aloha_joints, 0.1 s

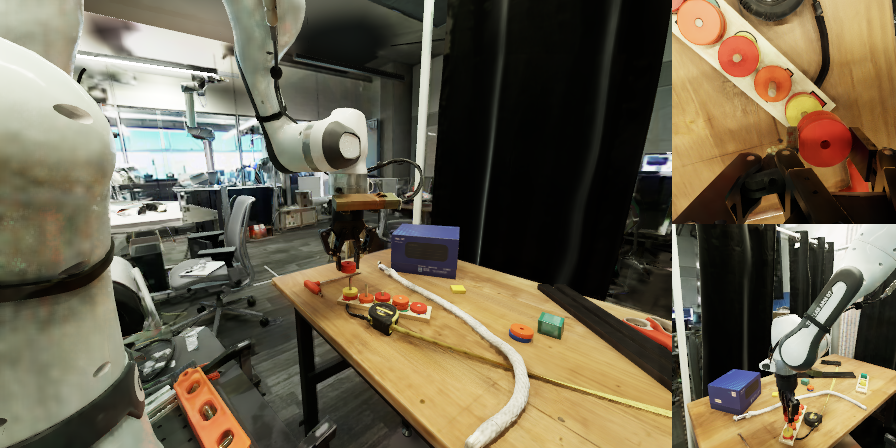R joints 15 10 1 -137 1 145 -52, 476 138 98, -3 -1 -100, -92 40 2, 36. Camera 64 -308 327, 63 75 -20, 76 -65 -3
[0.265, 0.167, 0.014, -2.393, 0.019, 2.536, -0.901, 0.44]

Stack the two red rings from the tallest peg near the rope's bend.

[0.264, 0.165, 0.015, -2.393, 0.021, 2.535, -0.906, 0.00]
